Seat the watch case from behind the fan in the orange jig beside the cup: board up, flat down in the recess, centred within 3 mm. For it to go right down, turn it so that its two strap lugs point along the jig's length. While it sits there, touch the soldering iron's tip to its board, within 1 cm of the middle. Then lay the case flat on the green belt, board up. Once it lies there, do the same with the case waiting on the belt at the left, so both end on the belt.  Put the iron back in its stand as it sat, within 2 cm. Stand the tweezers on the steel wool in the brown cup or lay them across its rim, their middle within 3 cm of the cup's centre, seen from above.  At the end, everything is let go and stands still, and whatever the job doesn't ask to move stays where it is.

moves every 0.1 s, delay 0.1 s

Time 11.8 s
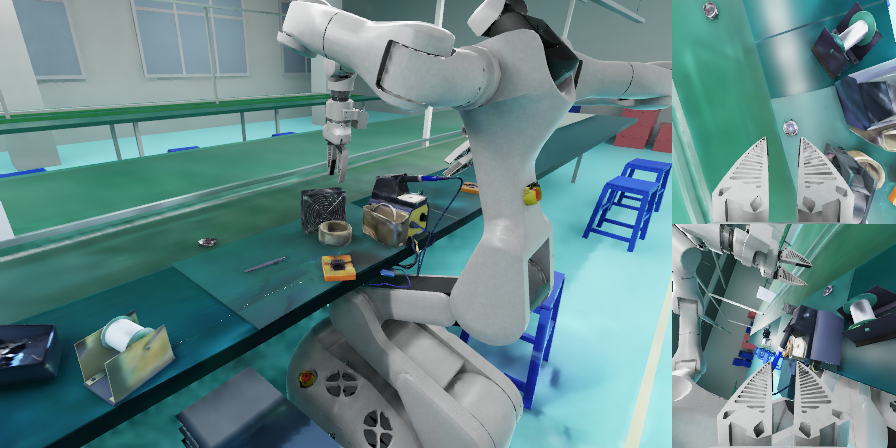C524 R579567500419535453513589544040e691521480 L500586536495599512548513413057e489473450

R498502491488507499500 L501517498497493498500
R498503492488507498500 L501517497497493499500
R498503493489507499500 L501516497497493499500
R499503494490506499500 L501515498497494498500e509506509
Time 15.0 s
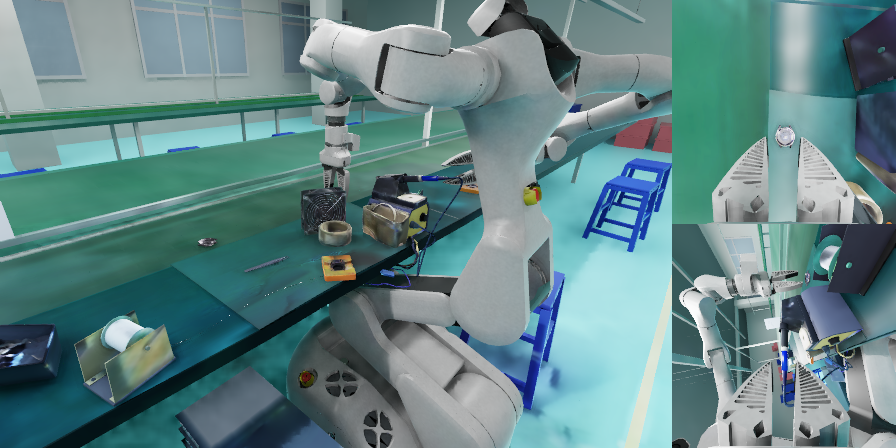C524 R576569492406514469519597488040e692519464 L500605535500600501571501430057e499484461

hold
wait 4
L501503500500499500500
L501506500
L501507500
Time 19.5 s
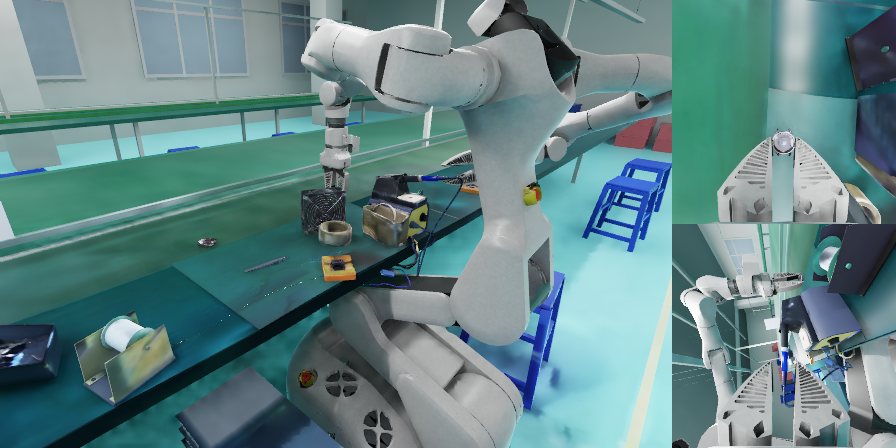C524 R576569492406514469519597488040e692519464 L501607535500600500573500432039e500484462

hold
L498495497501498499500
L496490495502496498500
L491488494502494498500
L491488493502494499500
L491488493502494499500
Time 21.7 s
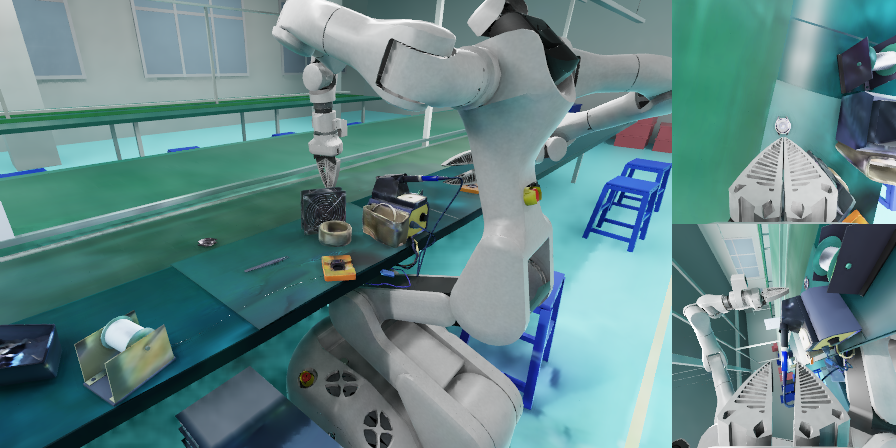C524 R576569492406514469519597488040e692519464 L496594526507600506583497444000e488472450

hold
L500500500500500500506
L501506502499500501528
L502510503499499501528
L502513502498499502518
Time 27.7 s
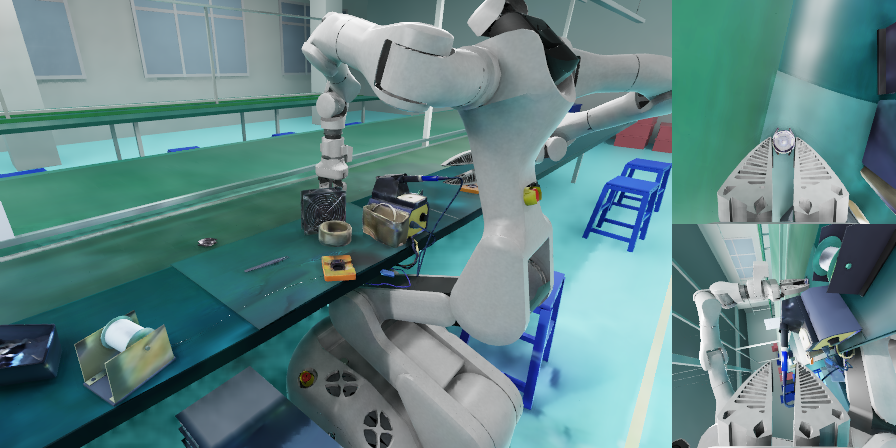C524 R576569492406514469519597488040e692519464 L498614530500600500584501446039e504483463

L500500500500500500495
L500494499500500500506
L500488500
L499488500
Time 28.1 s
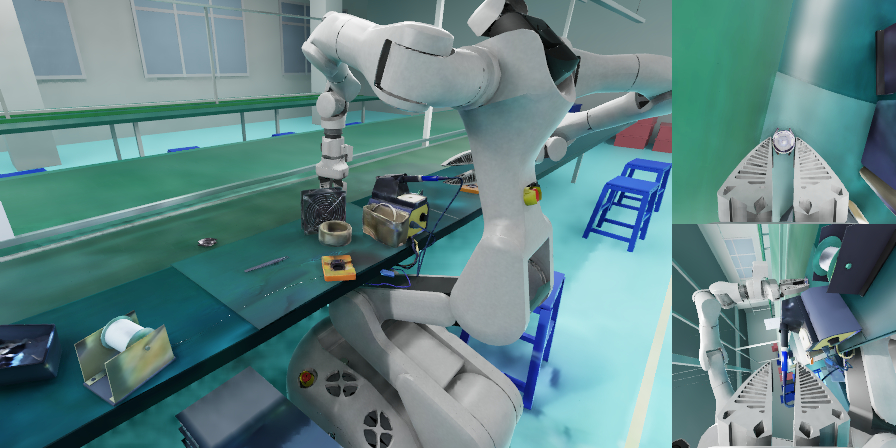C524 R576569492406514469519597488040e692519464 L498613530500600500584500446039e504482463

L499487500
L499485499
L499485499
L498491499
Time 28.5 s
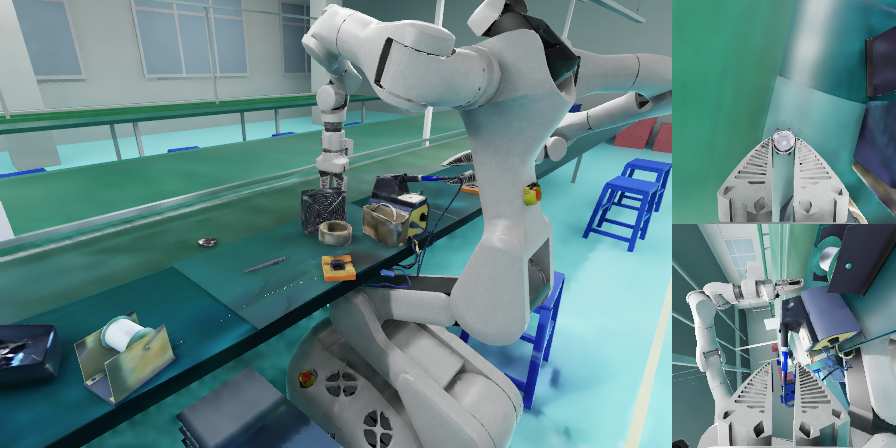C524 R576569492406514469519597488040e692519464 L498608531500600501584500446039e504479462

L499496499
L499498499
hold
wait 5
L498495499500498500500
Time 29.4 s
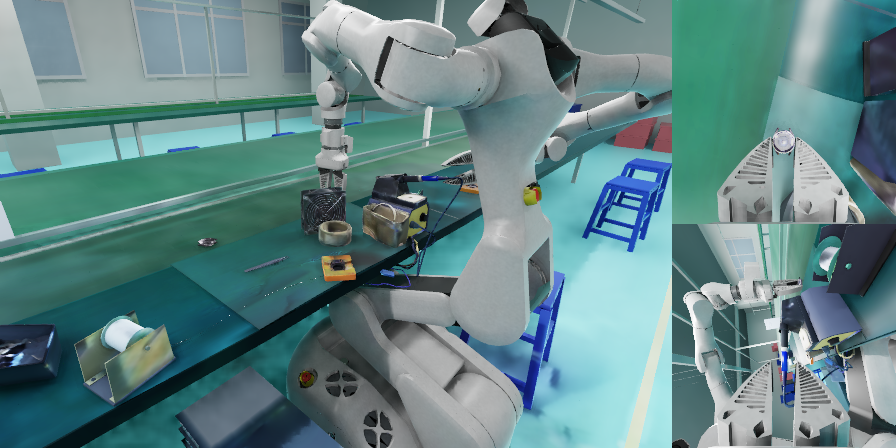C524 R576569492406514469519597488040e692519464 L498607530500600500584501446039e504478461

L496489498500496500500
L492486498500496501500
L491486499501496501500
L493486499501496501500
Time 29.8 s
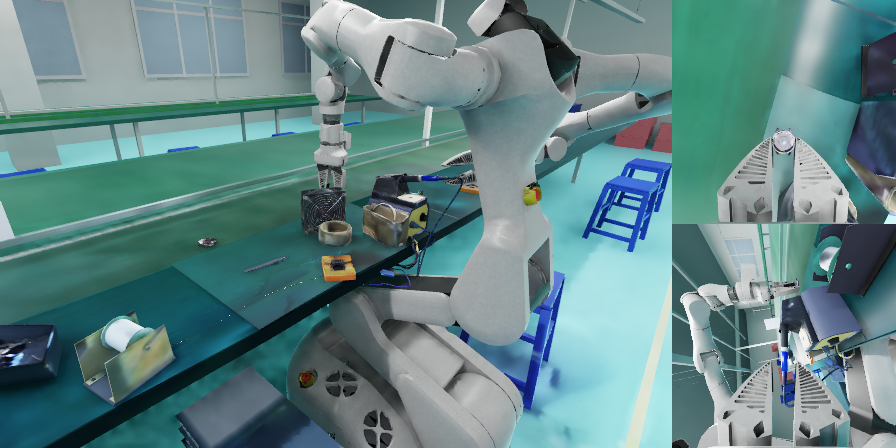C524 R576569492406514469519597488040e692519464 L497603529500600500587500450039e504476460

L492486498501496501500
L493487498500496501500
L492488497500497501500e504489497
L494487496501497501500e504487495
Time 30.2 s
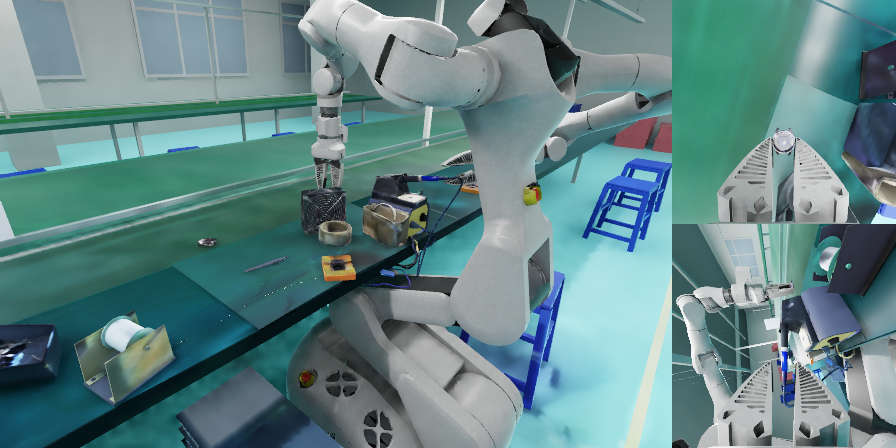C524 R576569492406514469519597488040e692519464 L495598528499600500589501455039e503472459

L494485497
L492485497501498501500
L492486496
L493487494500497501500
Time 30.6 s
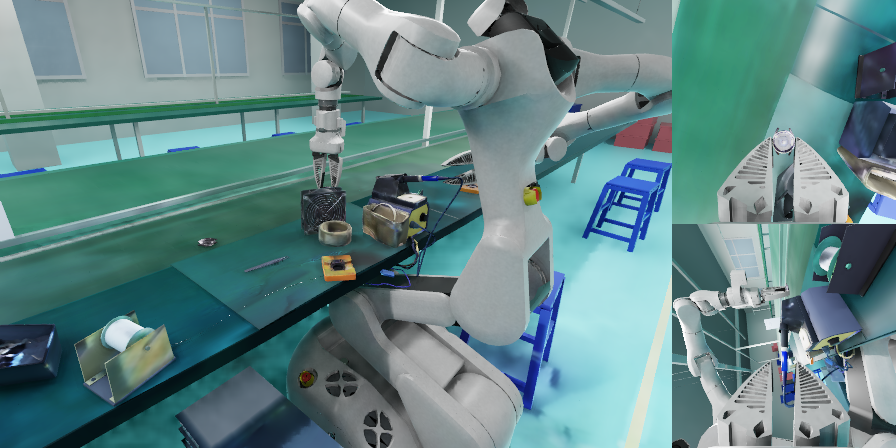C524 R576569492406514469519597488040e692519464 L493592526499600501591502458039e503468456

L495487494e505486494
L495489496501498501500e508487495
L496489497
L495489494501498501500
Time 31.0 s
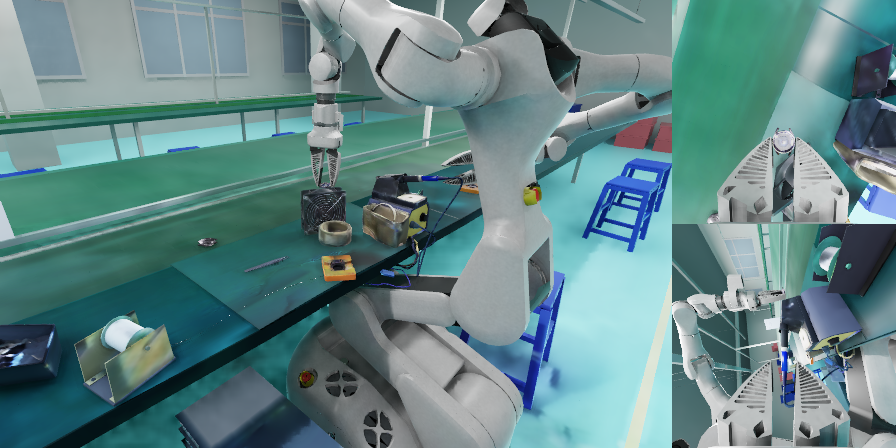C524 R576569492406514469519597488040e692519464 L492588523499600501592502461039e504463454

L495489491
L495488490500497501500e505485491
L496488490e508484492
L494487494502498502500
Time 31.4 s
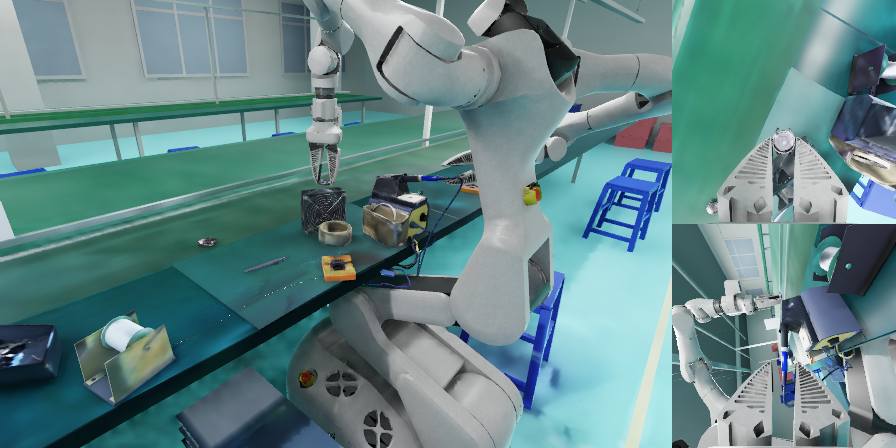C524 R576569492406514469519597488040e692519464 L491584519499600500593501464039e504459451

L495488493
L494491494501498501500
L497493492e507489494
L497494488500498500500e508487493
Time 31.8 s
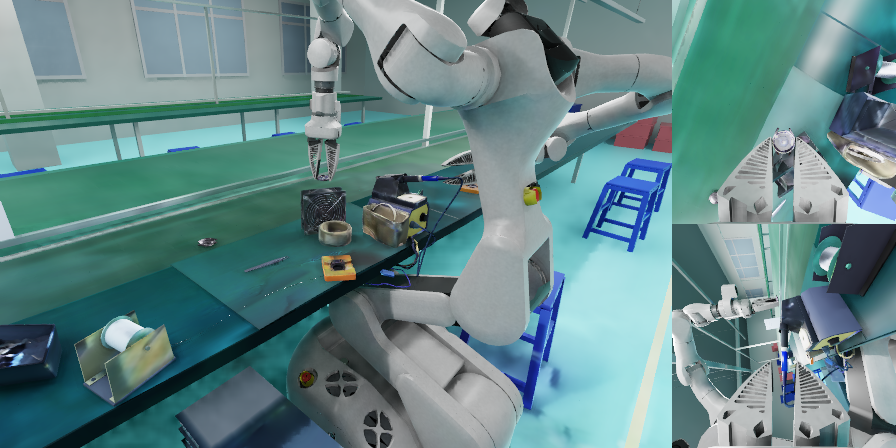C524 R576569492406514469519597488040e692519464 L490580515498600501594502467039e505454447

L499492490501498500500
L499492489501498500500
L497493488501498501500
L497494488501497501500
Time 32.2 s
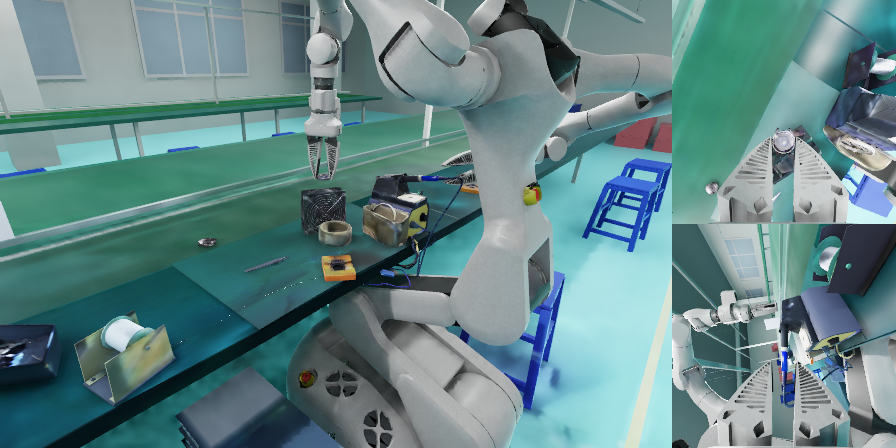C524 R576569492406514469519597488040e692519464 L491578510498600501595502470039e507449444

L497494489e506489491
L497495492500498501500e508491494
L500495492501498500500
L500498488
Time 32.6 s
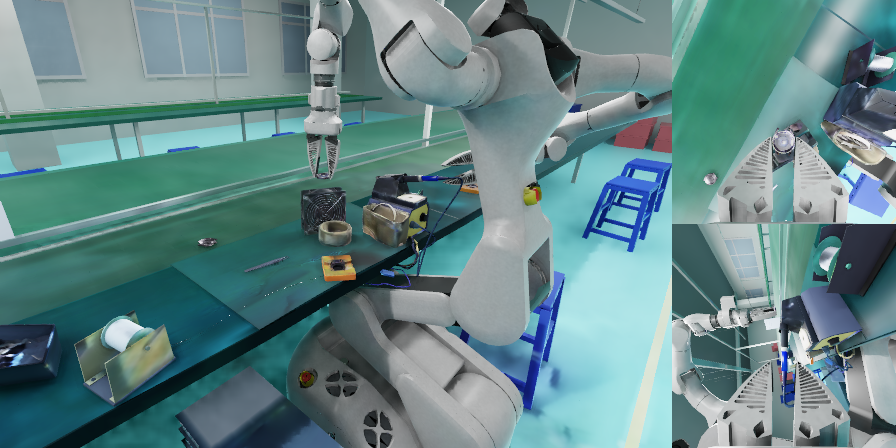C524 R576569492406514469519597488040e692519464 L491576505498600501596502473039e508445440

L498498487501498501500
L499498487500497501500
L499498487
L499498487501498500500
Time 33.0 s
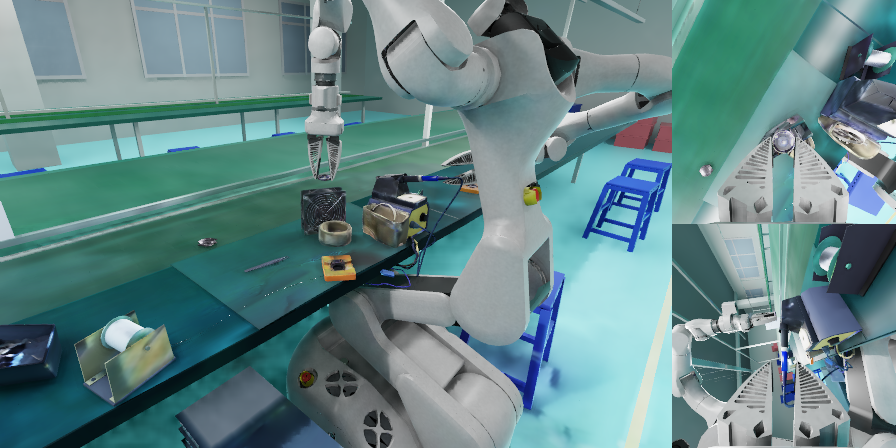C524 R576569492406514469519597488040e692519464 L492575499498600501597502476039e508442436

L499498488501497500500
L498498491
L499499491
L500501489501498500500
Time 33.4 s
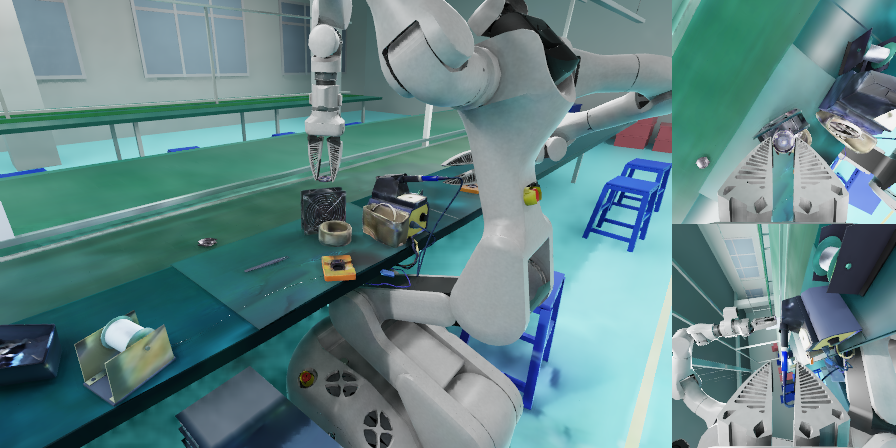C524 R576569492406514469519597488040e692519464 L492574494498600501598502479039e507440432

L500502487
L500501487501498500500
L500501487500497500500
L500501488
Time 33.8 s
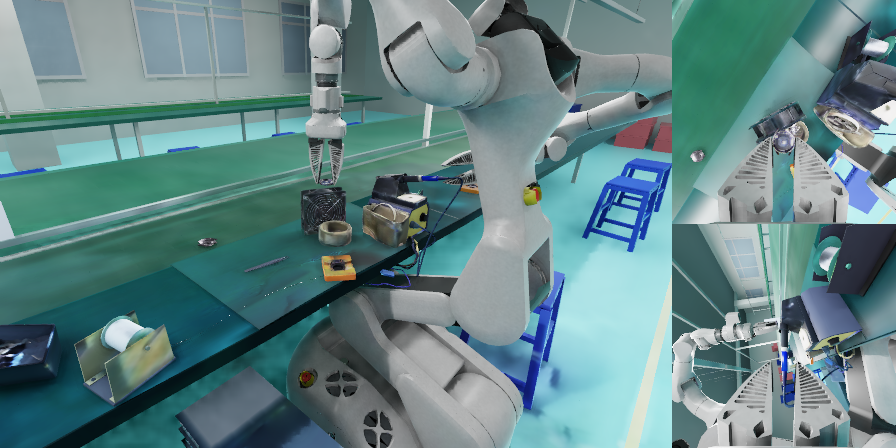C524 R576569492406514469519597488040e692519464 L494575488499600501598501482039e507437428

L500502488501498501500
L500501490
L499502491501498500500
L500503490
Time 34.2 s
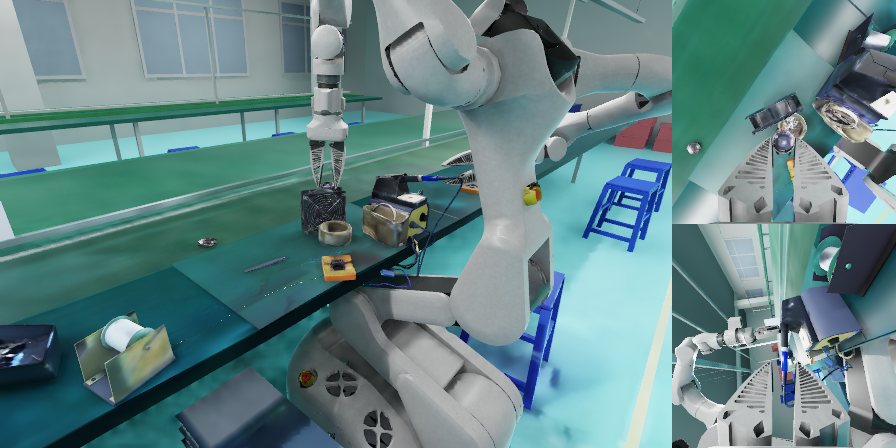C524 R576569492406514469519597488040e692519464 L494576483499600501599501484039e507436424

L500504488500498500500
L501504487500497500500
L500504488
L500504488501498501500
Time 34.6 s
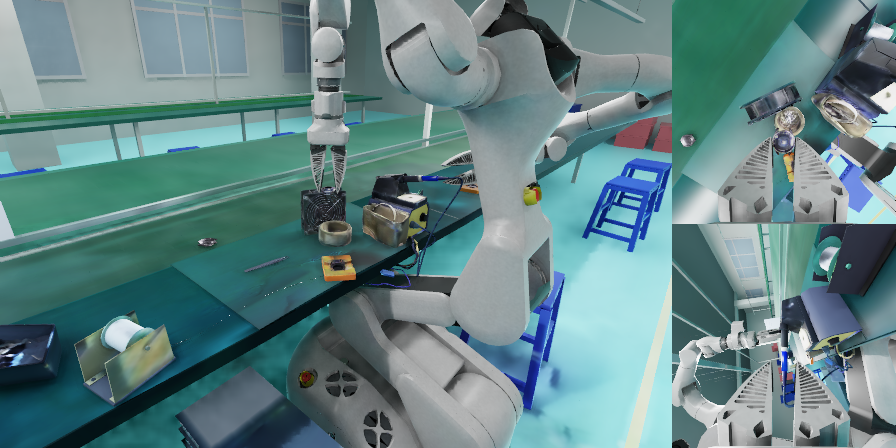C524 R576569492406514469519597488040e692519464 L495577477500600500599500487039e507434421

L501504488
L500503491501498500500
L500503491
L500505490501498500500
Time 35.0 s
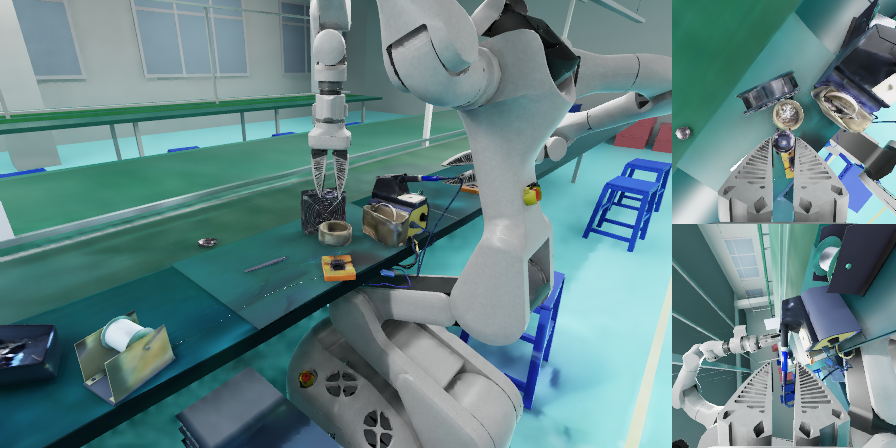C524 R576569492406514469519597488040e692519464 L496579472499600500599501489039e507433418

L501506488500497500500
L501506488
L500506489501498501500
L500506489
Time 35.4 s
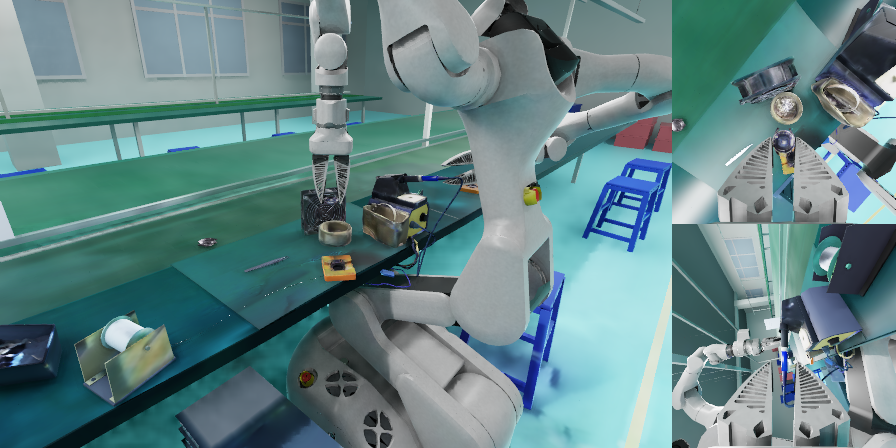C524 R576569492406514469519597488040e692519464 L497581467500600500600500492039e506433416

L501505488501498500500e492500490
L500504491e492501492
L501505491500498500500
L500507490
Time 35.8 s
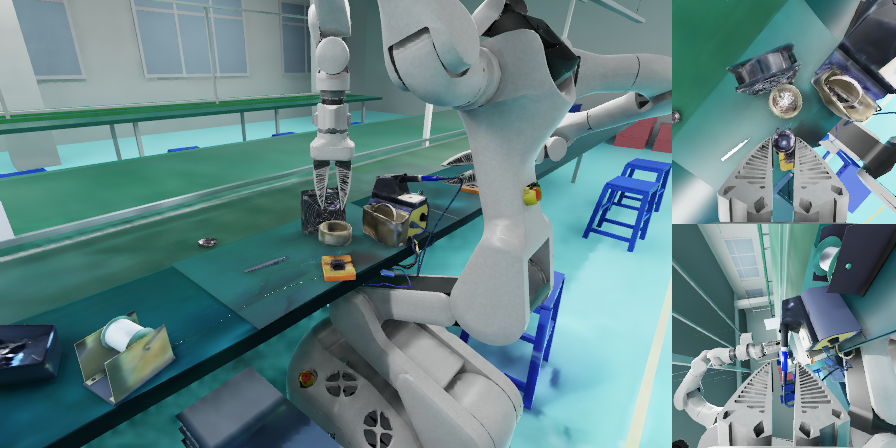C524 R576569492406514469519597488040e692519464 L498583462500600500600500494039e505432412

L500508489500498500500
L500508489501497500500
L500507489
L501507489501498500500
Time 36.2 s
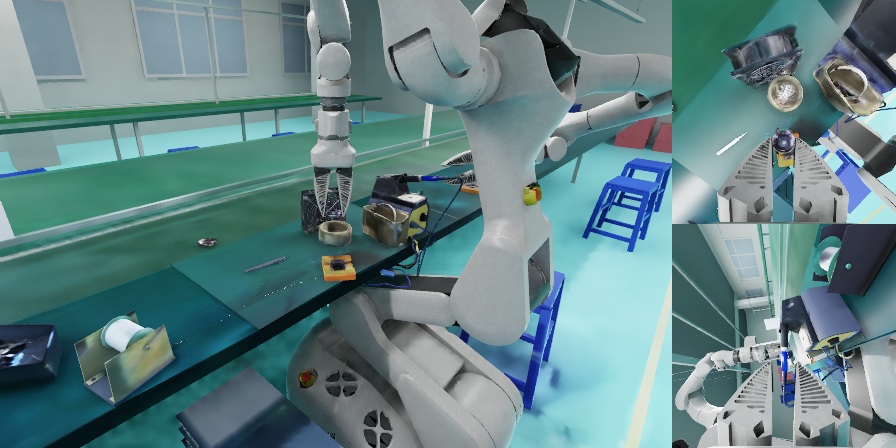C524 R576569492406514469519597488040e692519464 L499586457500600500600500497039e504432411

L500507490
L499506492500498501500
L499507493
L499509491e488505494
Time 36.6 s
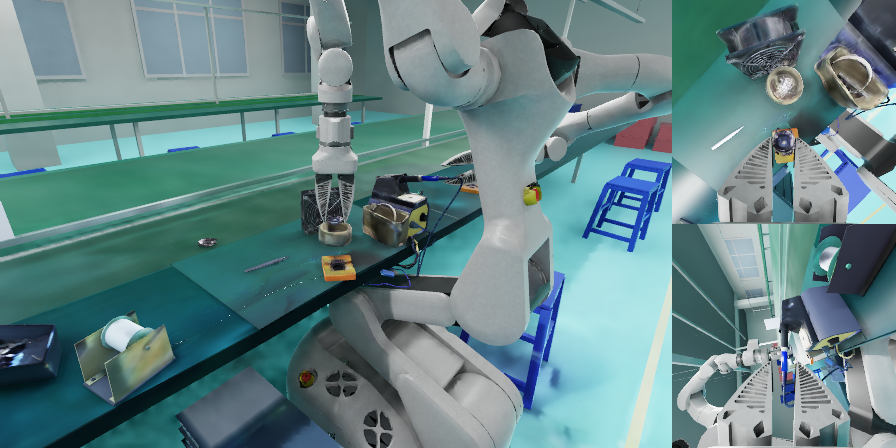C524 R576569492406514469519597488040e692519464 L499589453500600500600500500039e502433409

L500510489501498500500e485506492
L501511489
L500510490500498500500
L499510490
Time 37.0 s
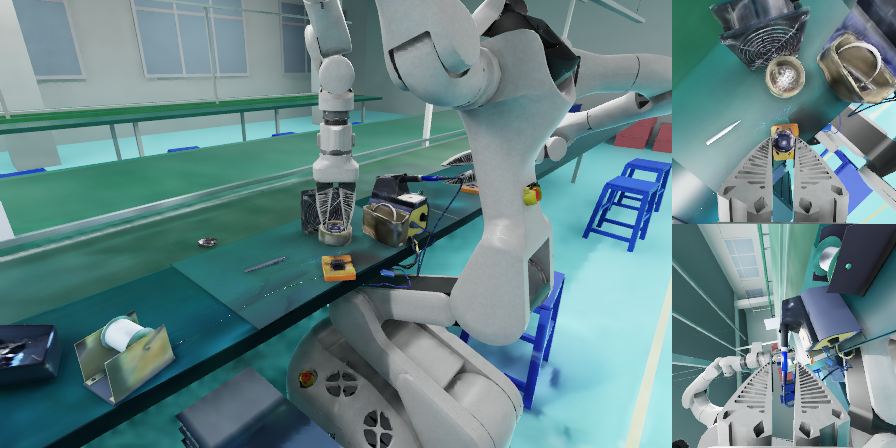C524 R576569492406514469519597488040e692519464 L500592448500600500600500502039e498434406

L500510490500498500500e487507494
L500509492e486507492
L500509494
L499509495
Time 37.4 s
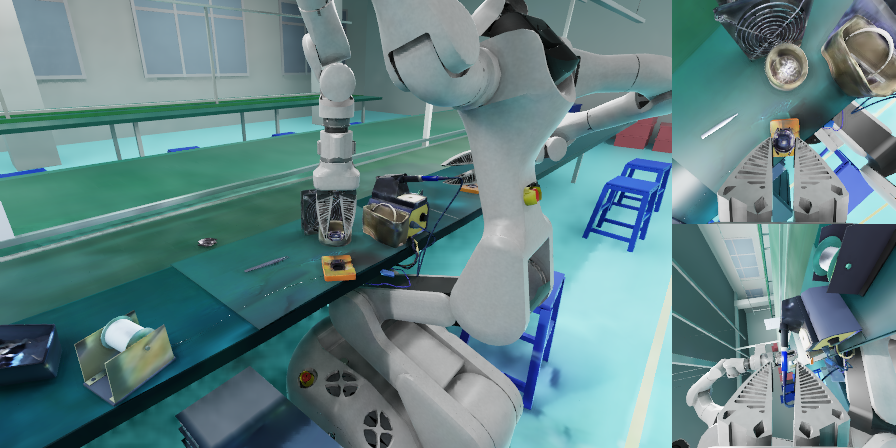C524 R576569492406514469519597488040e692519464 L500595444500600499600500504039e495436405

L499509496501499501500
L499509496
L499508496e485510496
L499507497e484511494
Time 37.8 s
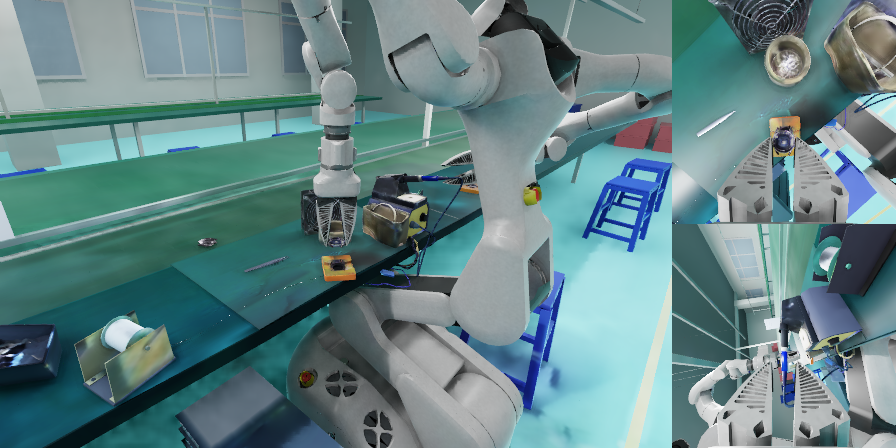C524 R576569492406514469519597488040e692519464 L500598442500600500600500505039e492438405

L501507496
L500506497
L499506497500499500500
L498506498e488509496
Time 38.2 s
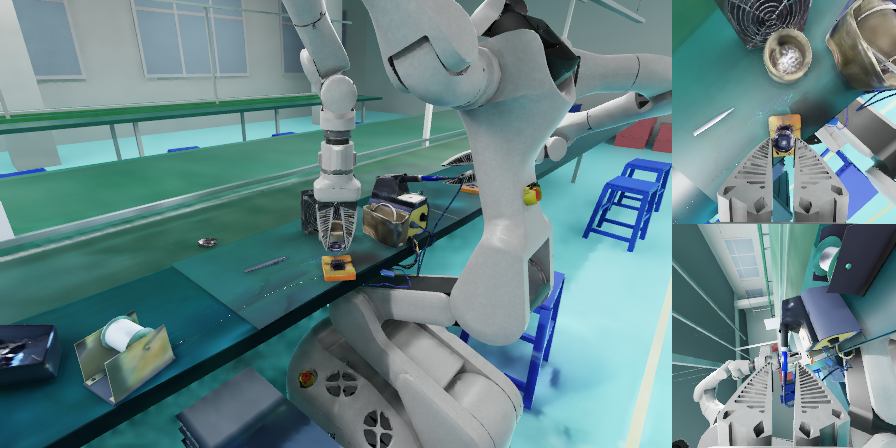C524 R576569492406514469519597488040e692519464 L500600441500600500600500505039e488440403

L498506498e487510495
L500506497
L500505497
L499505497
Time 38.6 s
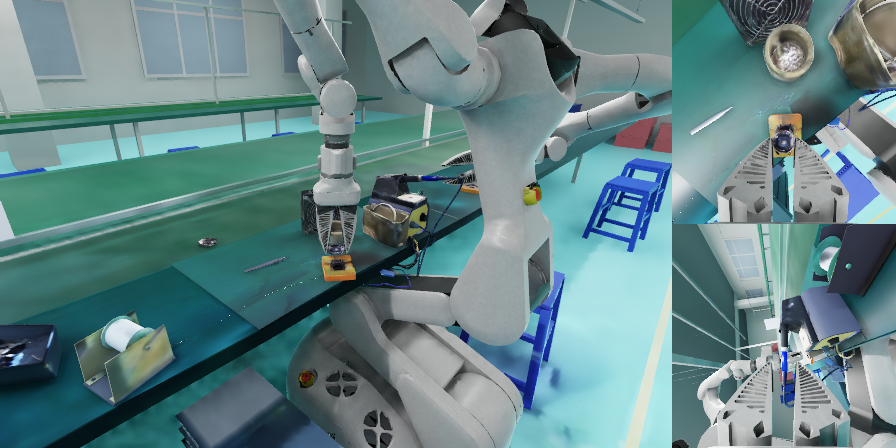C524 R576569492406514469519597488040e692519464 L500602440500600500600500506039e485443402

L499506498e488511494
L499506498500499500500e486513493
L501506497
L499504498
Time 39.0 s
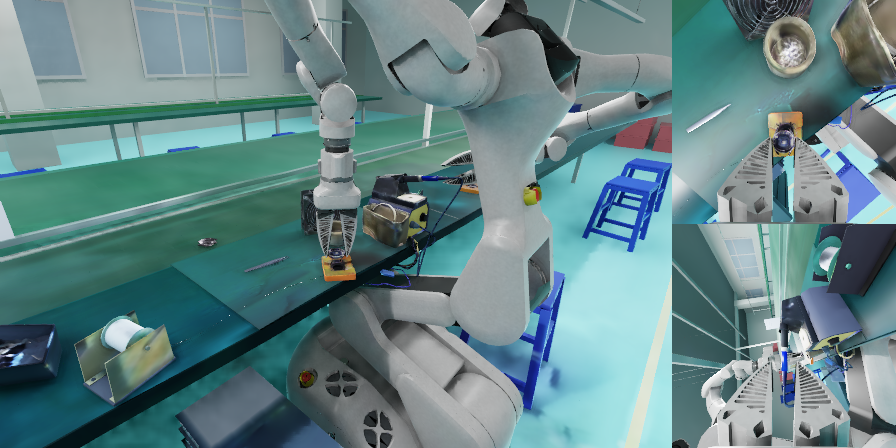C524 R576569492406514469519597488040e692519464 L501604439500600500600500507039e482446400

L498503499
L498502500e495505497
L498502500e495505497
hold
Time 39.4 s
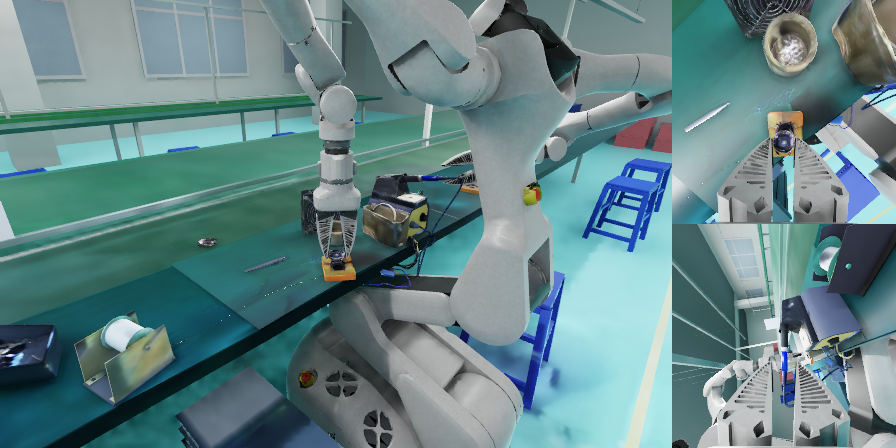C524 R576569492406514469519597488040e692519464 L501605438501600500600499507039e480447400

L498501500
hold
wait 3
L500502501500498500500
L501504501500497500500
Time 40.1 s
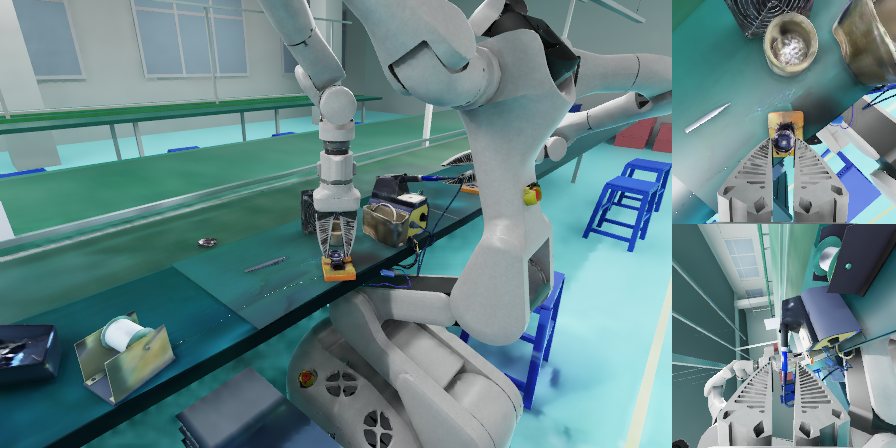C524 R576569492406514469519597488040e692519464 L500605438500600500600500507039e479448400

L502505502500496500500
L503506501500497500500e490511498
L503505501500497500500e488513496
L506505500500497499500
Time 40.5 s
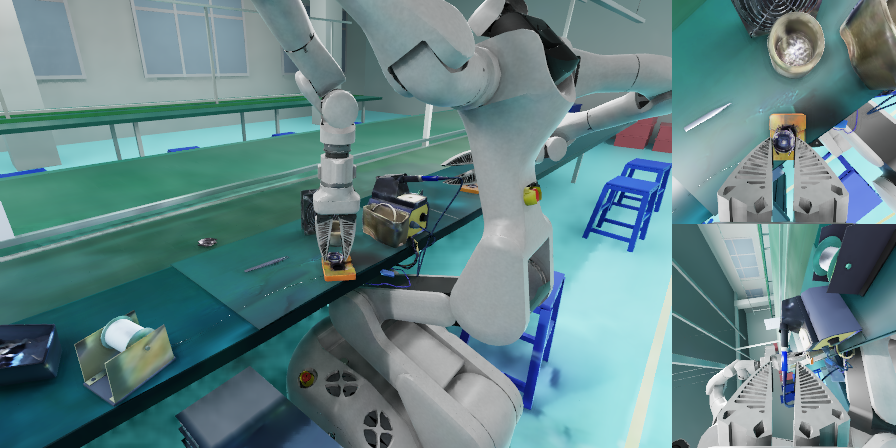C524 R576569492406514469519597488040e692519464 L500607439499600500599501511039e477450400

L505505500500497499500
L503503501
L502503500
L502504500e491512495
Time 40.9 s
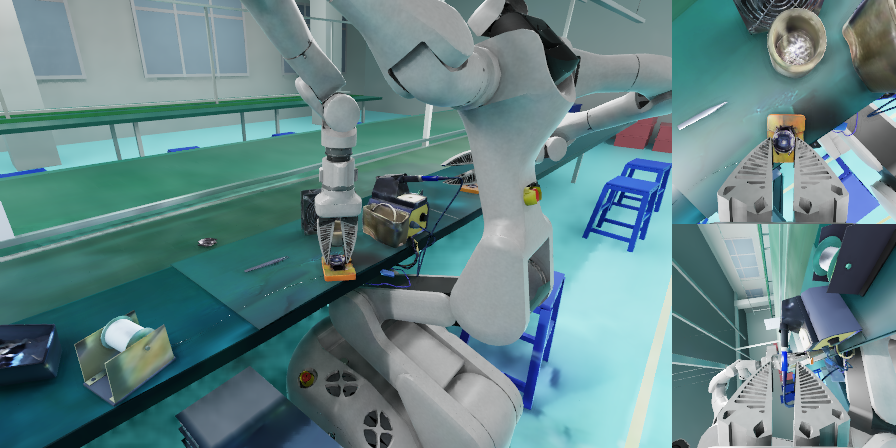C524 R576569492406514469519597488040e692519464 L501609439499600500599501514039e475453400

L501505500e489514494
L502503500
L501502500
L500502501
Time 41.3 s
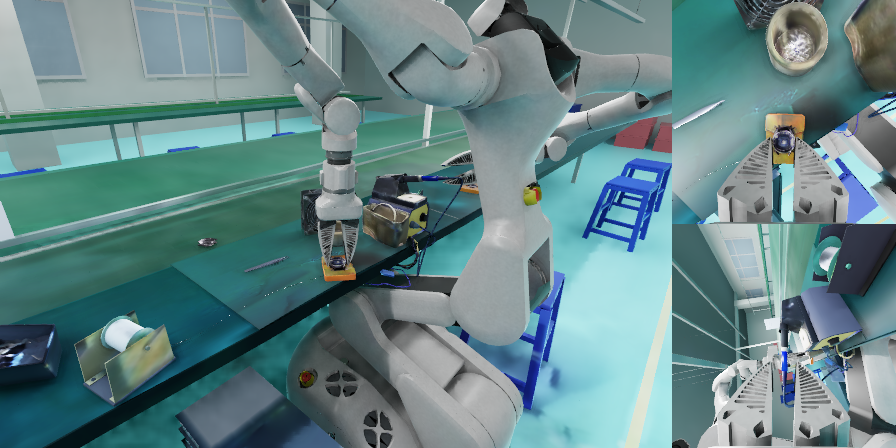C524 R576569492406514469519597488040e692519464 L501610439500600500599500514039e472457398

Le494509495
L499501502e493510494
hold
L500501501
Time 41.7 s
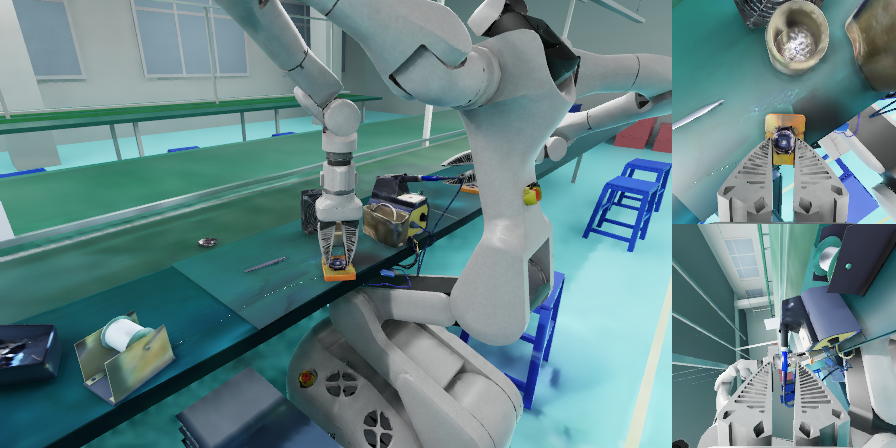C524 R576569492406514469519597488040e692519464 L501611439500600500599500514039e471459397

hold
L499501501
Le496506497
Le496506497
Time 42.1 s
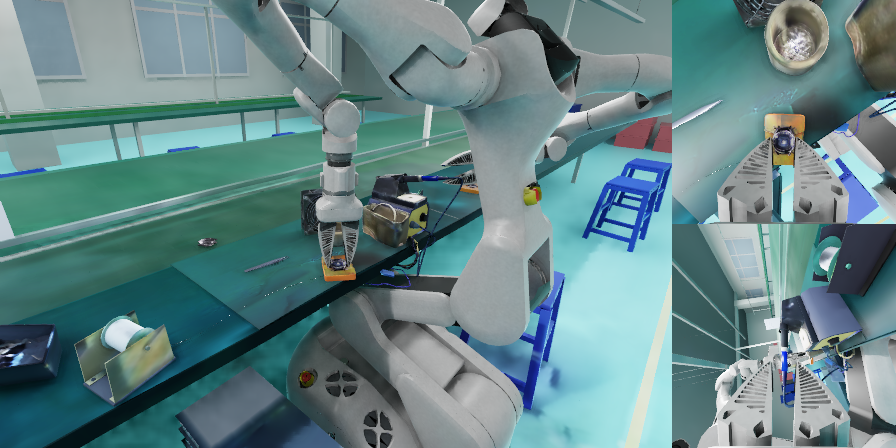C524 R576569492406514469519597488040e692519464 L501611439500600500599500514039e470459397

hold
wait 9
L501499500
L502497500
L501498499
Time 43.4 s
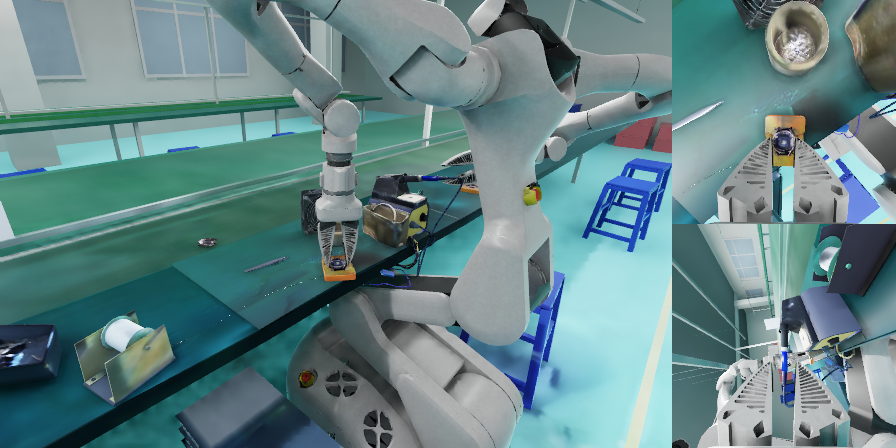C524 R576569492406514469519597488040e692519464 L501611440500600500599500514039e469461396

hold
L500501499
L501502499
hold
hold
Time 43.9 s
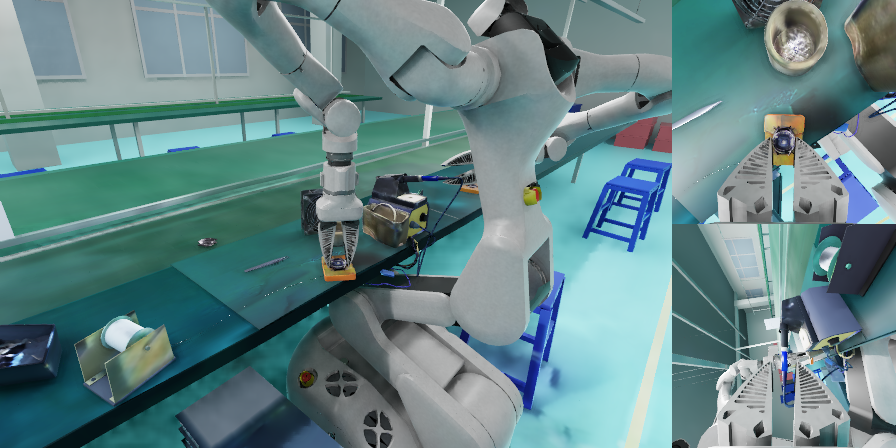C524 R576569492406514469519597488040e692519464 L502611439500600500599500514039e469461396

hold
hold
hold
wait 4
R495501497 L500500500500500500514
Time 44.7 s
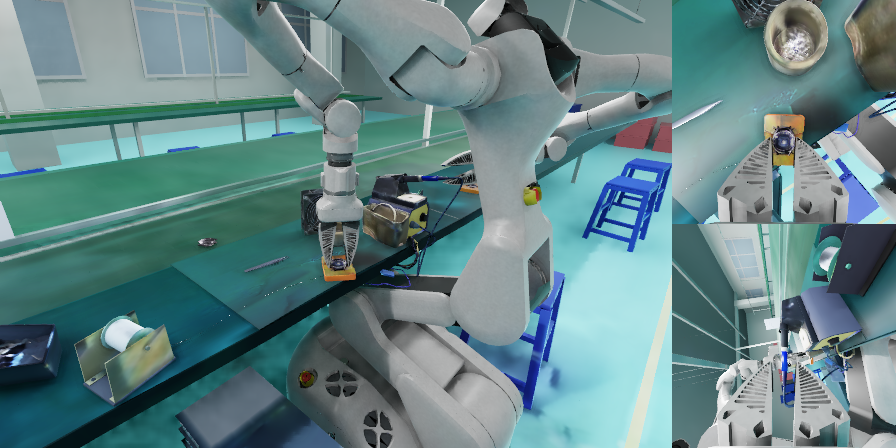C524 R576569492406514469519597488040e692519464 L502611439500600500599500514039e469461396

R490502495 L500500500500500500514
R487502493 L500500500500500500509
R487502492
R486502492
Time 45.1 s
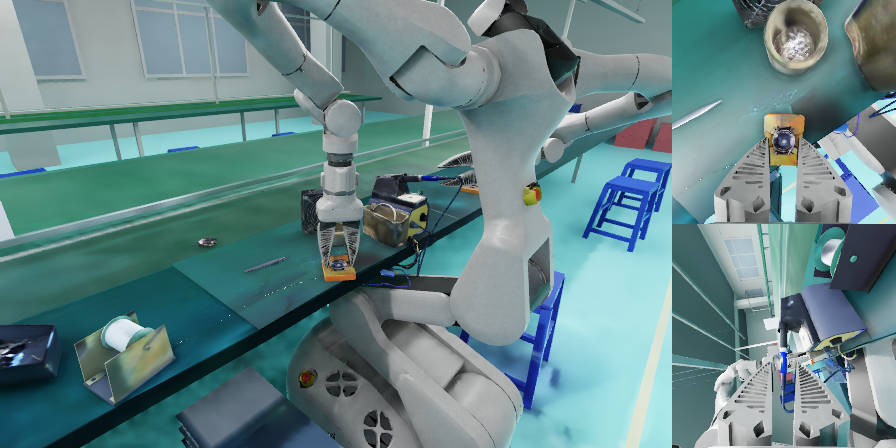C524 R572570490406515469519597488040e692520464 L502611439500600500599500514051e469461396

R486502493e498511499
R486501493500499500500e497513499
R488499494
R491499495 L496495499
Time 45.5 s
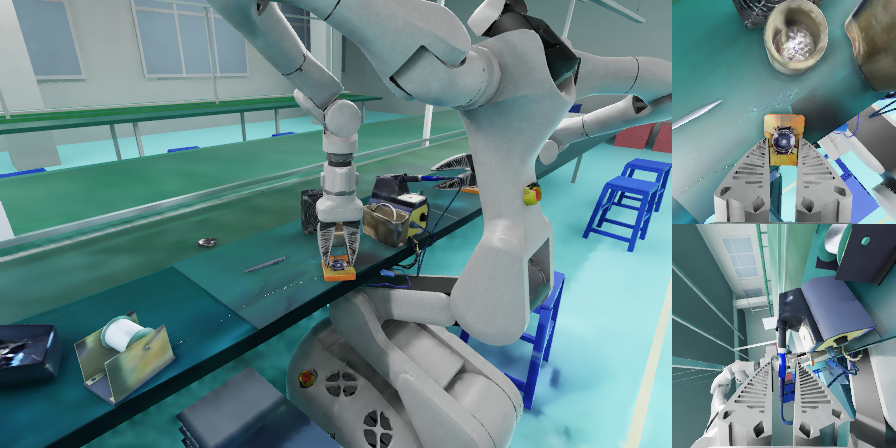C524 R567571488406515469520597488040e691522464 L502611439500600500599500514051e470461396

R492500498 L492491497
R492500499 L490488497e502499479
R492500498e498510500 L490487498e501501478
R492500498e497511499 L490487498
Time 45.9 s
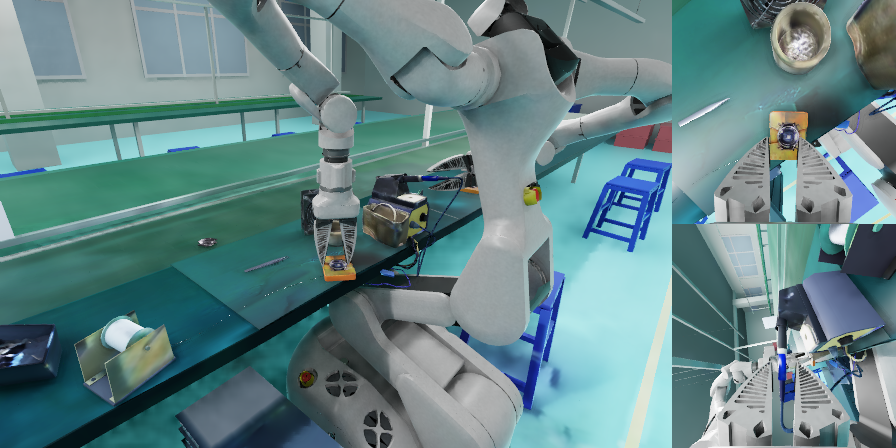C524 R564571486406515469520597488040e691523464 L499608438500600500599500514051e470460391

R492498498 L489487498
R493499498 L491488498
R495499499 L494492499e500504486
R497499500 L494493498500499500506e498508485
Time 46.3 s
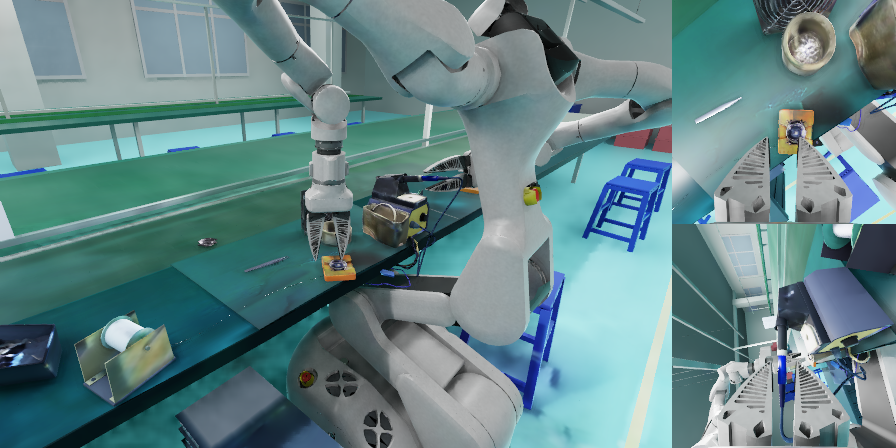C524 R562572485406515469520597488040e691525464 L495604437499600500599501514051e472459385

L493494497500499499506
L493494497
Re498507498 L492495498
Re498507498 L493495499
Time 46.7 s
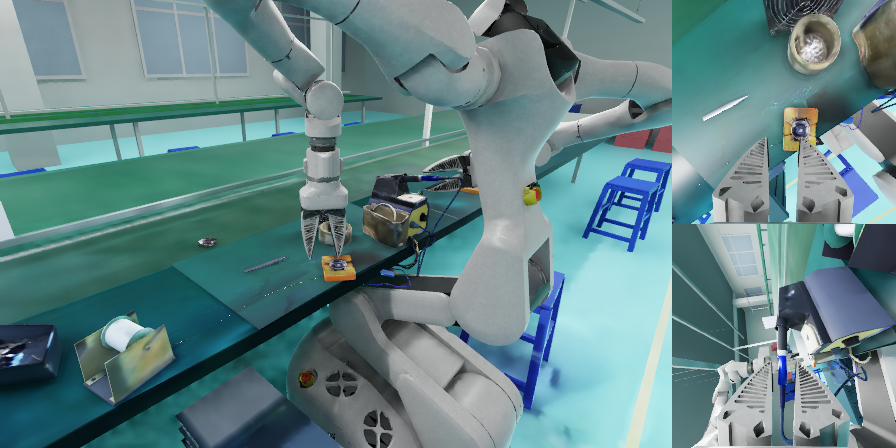C524 R561572485406515469519597488040e691525464 L493602435500600500599500515056e472461379

L493495498e499508489
L494495498e498510488
L494496499
L495496500
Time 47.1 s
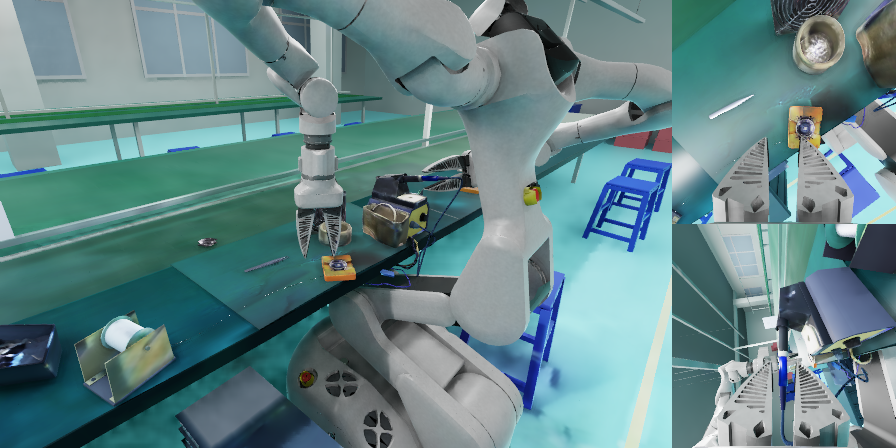C524 R561571486406515469519597488040e690527463 L490601434500600500599500515056e472463375

L495496499
L496497499
L497497499
L497497499e499506495
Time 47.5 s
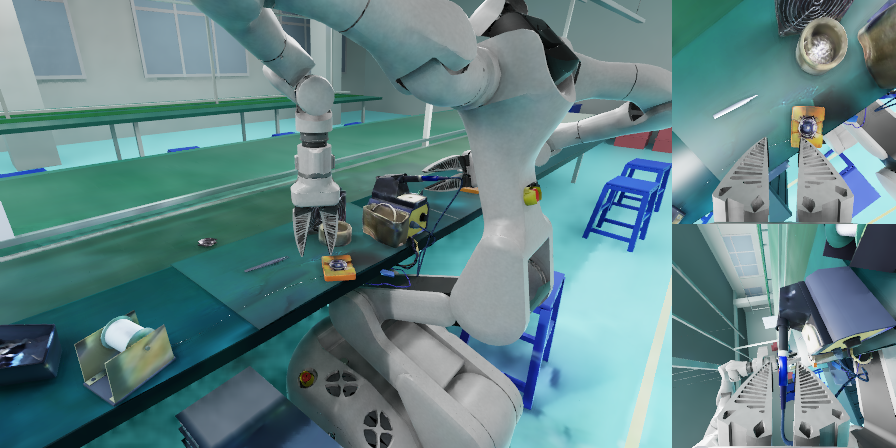C524 R561571485406515469519597488040e690527463 L488600434500600500599500515056e472464373

L497498499e499506495
L498498499
L499498499
L498498499
